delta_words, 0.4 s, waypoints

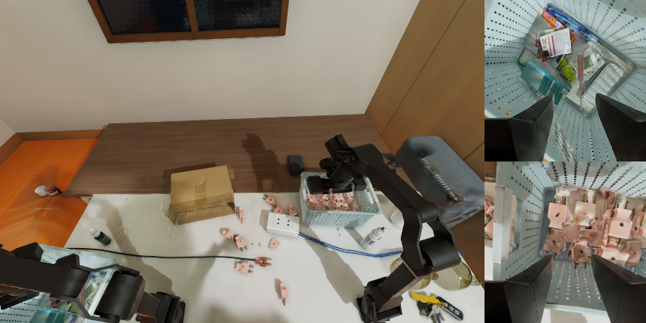R 293 653 418, -3 98 17, 100 2 9, 37. L -527 606 108, -20 98 2, 87 17 46, 40. Camera 817, -3 75 66, 100 3 0

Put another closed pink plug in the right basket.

R left 93 up 70 away 29 tipaway 9 ccw 12 tipleft 3 open 10 L right 0 close 1
